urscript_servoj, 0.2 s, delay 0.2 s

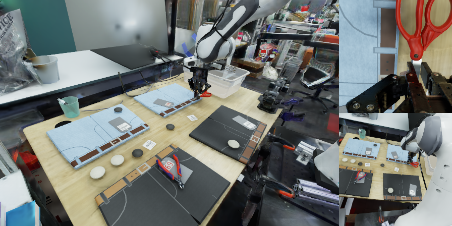R joints -11 33 -3 -112 3 144 -98, 590 -149 67, -2 0 -100, -98 19 2, 15. Camera 308 608 481, 42 -71 -56, -83 -55 7
servoj([-0.1951, 0.5778, -0.0499, -1.9551, 0.0561, 2.5143, -1.7021])
rq_move(210)

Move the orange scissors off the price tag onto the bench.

servoj([-0.2666, 0.5102, -0.0249, -2.1345, 0.0525, 2.6476, -1.8686])
rq_move(255)
